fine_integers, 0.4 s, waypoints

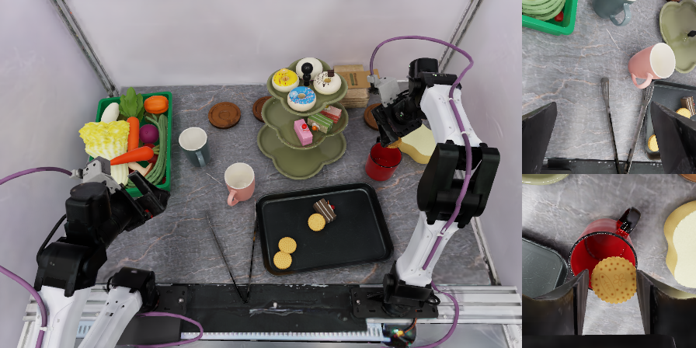R 411 -333 139, 32 23 -92, 58 -82 0, 46. L 176 267 230, 83 -8 -55, 22 -87 45, 92. Camera -167 -26 940, 50 5 -86, 2 -100 -5
41136,-33336,13882,-28248,-8949,-5731,4620,17556,26712,23045,24546,5956,12845,9198

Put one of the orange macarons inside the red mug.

40524,-33491,13642,-28392,-8851,-5196,2970,17559,26740,23043,24554,5944,12879,9196
